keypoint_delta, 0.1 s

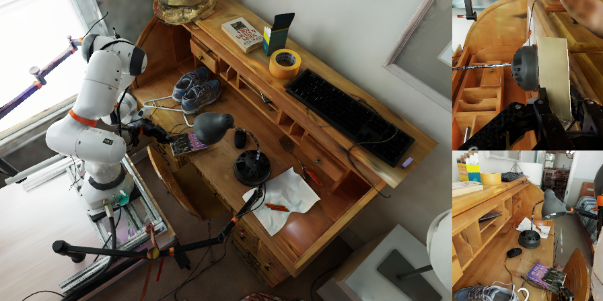R -262 1234 765, 85 9 -52, -8 100 5, 28. Camera 1446, 0 86 50, 100 0 0

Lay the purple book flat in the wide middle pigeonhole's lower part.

R502486500498523502504467499
